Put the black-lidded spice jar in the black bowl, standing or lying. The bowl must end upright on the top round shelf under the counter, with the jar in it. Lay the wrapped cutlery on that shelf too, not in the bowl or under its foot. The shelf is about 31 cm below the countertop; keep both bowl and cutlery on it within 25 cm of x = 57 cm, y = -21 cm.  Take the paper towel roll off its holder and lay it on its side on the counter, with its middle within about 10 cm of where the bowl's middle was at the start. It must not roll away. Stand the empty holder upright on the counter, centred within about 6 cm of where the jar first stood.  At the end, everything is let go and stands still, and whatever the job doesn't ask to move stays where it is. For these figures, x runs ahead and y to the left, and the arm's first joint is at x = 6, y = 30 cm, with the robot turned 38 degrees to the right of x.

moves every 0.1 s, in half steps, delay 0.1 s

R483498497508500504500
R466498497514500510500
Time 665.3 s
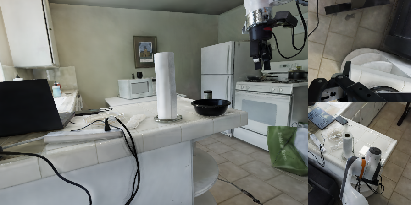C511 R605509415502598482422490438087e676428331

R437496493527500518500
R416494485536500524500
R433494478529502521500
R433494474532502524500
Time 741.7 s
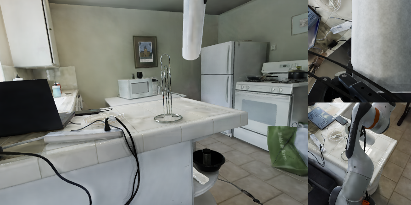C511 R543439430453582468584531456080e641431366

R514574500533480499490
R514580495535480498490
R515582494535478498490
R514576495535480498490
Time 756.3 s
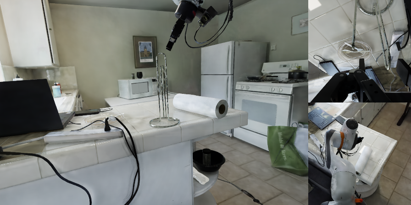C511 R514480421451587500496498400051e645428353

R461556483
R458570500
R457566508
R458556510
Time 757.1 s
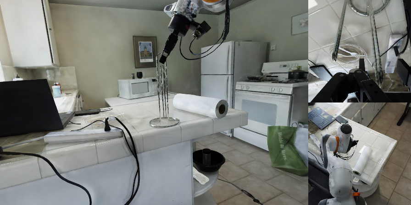C511 R508493419451587501496499400048e641429355

R486500508503500500460
R489500508503500500461
R492502510502500499470
R497502510502500499480
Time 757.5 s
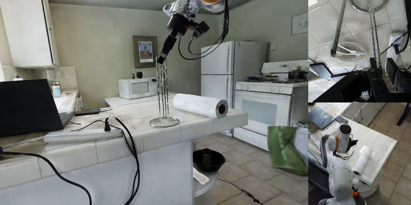C511 R506493419450586501496500400012e640429355

R500500507502500499489
R501500502500498497495
hold
hold
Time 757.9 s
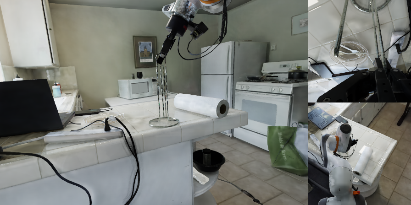C511 R505493420450587502496500400005e640429355

R504500499
R504500499
R506500498
R506500498
R508476501
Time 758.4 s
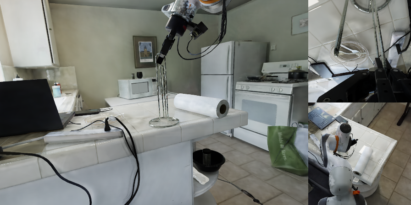C511 R505493420450587502497500400005e639429356

R510454503
R524424524
R538398544
R556380566
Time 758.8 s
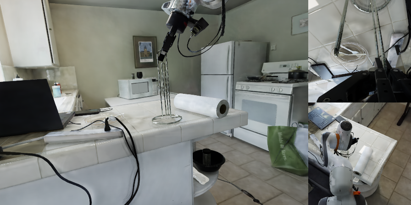C511 R508487422452588501497499400005e640429356

R572372579
R581378587502498506496
R585388590502498506496
R573412580500496507496
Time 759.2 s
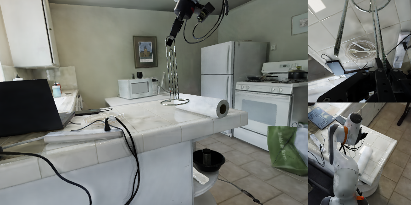C511 R521471437454588503494501400005e643429358

R560434568499494508496
R547450557497494510496
R541464555497494510496
R539472558497494510496
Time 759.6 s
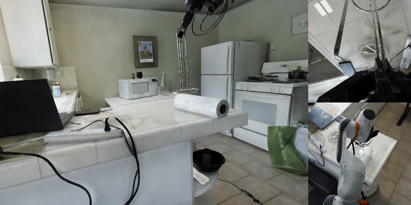C511 R533465449454589504494501400005e644429360

R538476561497494510496
R539478566498494511496
R540478567500494510496
R539478566500494510496
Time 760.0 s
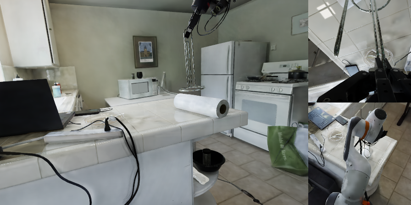C511 R542464459454589503494500400005e644430363

R539478566500492510496
R540478567500492510496
R538478568500494510496
R538478571501494512496
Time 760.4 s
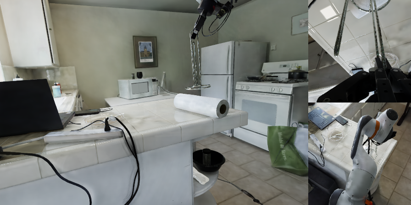C511 R552464470455589503494500400005e644431368

R537478570501494512496
R533478567501494512496
R531490566501494512496
R529500565501494512496
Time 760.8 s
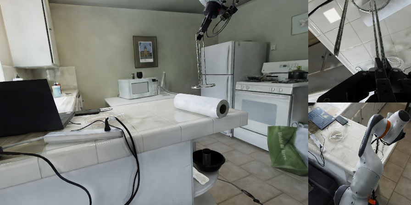C511 R562465480454589502494499400005e643433373

R516528550501494512496
R502550535502494510496
R490540517502494510496
R480548507504494512496
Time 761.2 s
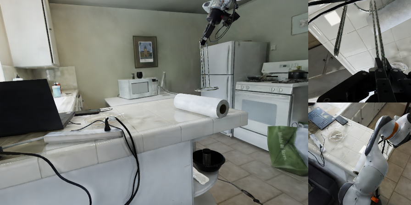C511 R567473487455590500495498400005e642435377

R477552502505496514496
R478544500505498514496
R478546496505498514496
R478538493506498513496
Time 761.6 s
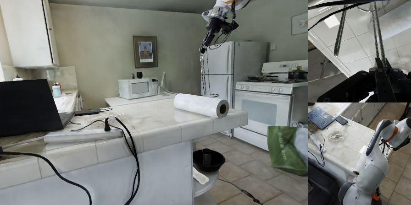C511 R567483488456590499496497400005e642436378

R478526493508500514496
R480518492508500514496
R481512491506500515496
R482506488506498515496
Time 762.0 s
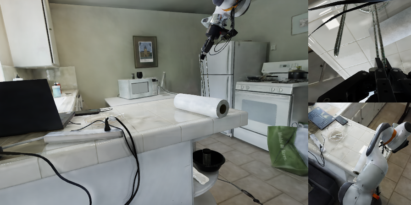C511 R566490489456590499496497400005e642436377

R483496490506498515496
R483494490508500514496
R483492490508500514496
R483498490506500513496
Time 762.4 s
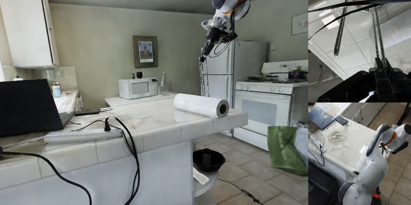C511 R566492489455589499496497400005e642435377

R483504490506500513496
R483508490506500513496
R483506490505500511496
R485506489504500512496
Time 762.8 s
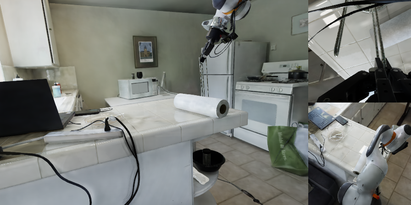C511 R566492489454589500496498400005e642435377

R485506489502498510496
R485506489502498510496
R485506489502498510496
R485506489502498510496
R488506489504500509496
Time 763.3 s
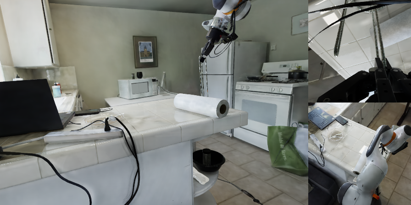C511 R565492489452588500497499400005e642435376

R493504490502500506496
R497504492
R501502494
hold
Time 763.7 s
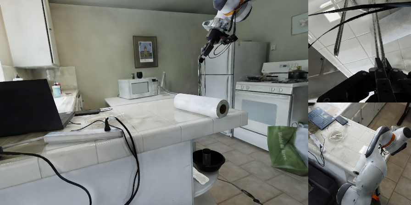C511 R564493487450587501497500400005e643434375

hold
hold
hold
R500502500500500500540
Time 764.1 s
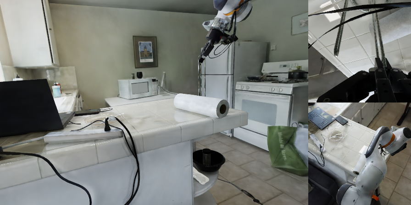C511 R564493487450587501497500400005e643434374

R500502500500500500540
R500502500500500500540
R501496502500500500535
R502492506502500499527
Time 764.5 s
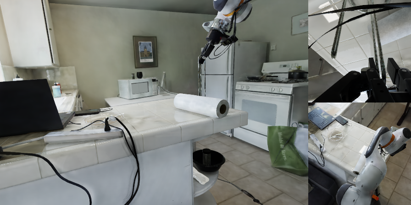C511 R564494487450587501497499400032e643434374

R502492506502500499518
R501492504502500499509
R501494504
R500496503
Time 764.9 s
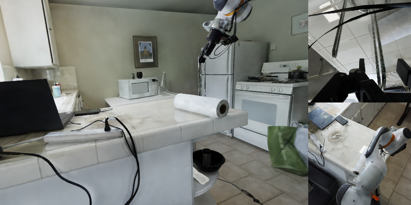C511 R564493487450587501497499400050e643434374

R500498503
hold
hold
hold
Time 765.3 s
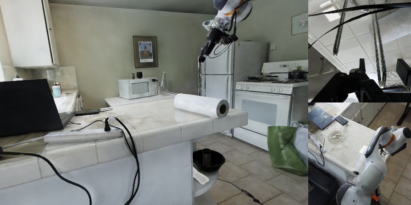C511 R564492487450587501497500400050e643434374

R501504502
R501504502
R513484501
R523464501
R540438494499500498505
R555418484497500500505
R569410456497502500531
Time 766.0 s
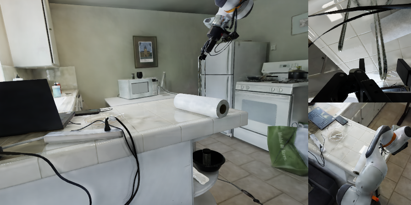C511 R567486488450587502498501400055e645433373

R578408433496502501527
R560436439496502501525
R538468449496502501516
R519496465494502499508
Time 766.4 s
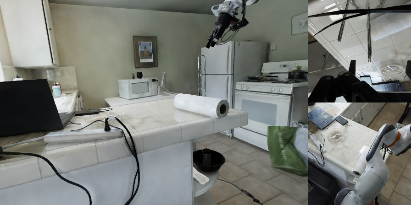C511 R576473483450586503497502400082e649430368

R510514476493502497500
R506516481493502497500
R505512482
R504504485
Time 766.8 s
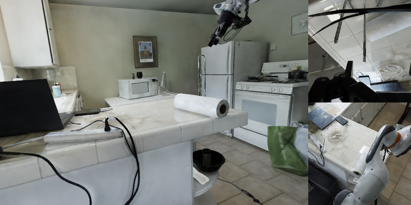C511 R577475481450587502497501400082e650430366

R502498486
R503494490
R504494495
hold
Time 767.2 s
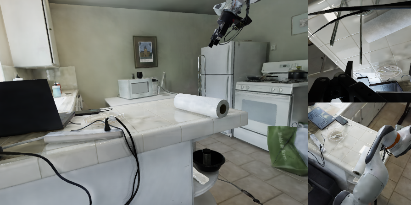C511 R577475480451587501496500400082e651429366

hold
R500504503
R500504503
R498502504
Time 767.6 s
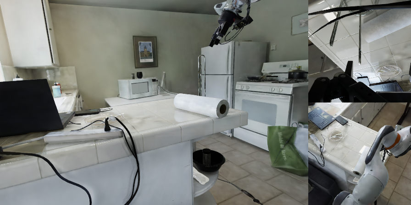C511 R577475479451587501496499400082e651429365

R498500504
R498500504
R498500504
R498500504
R498500504
R498500504
R498500504
R498500504
R498500504
R498500504
R498500504
R498500504
R498500504
R499500506
R499500506
R498498504
R500498503
hold
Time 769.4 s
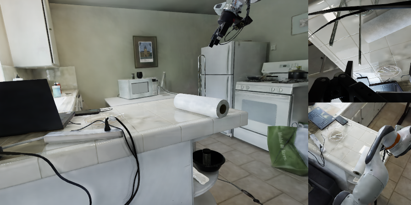C511 R577475480451587501496499400082e651429366

hold
hold
hold
hold
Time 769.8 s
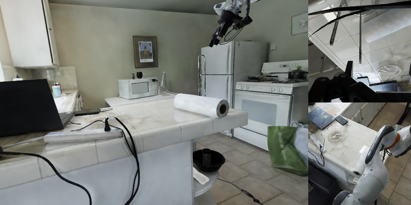C511 R577475480451587501496499400082e651429366

done
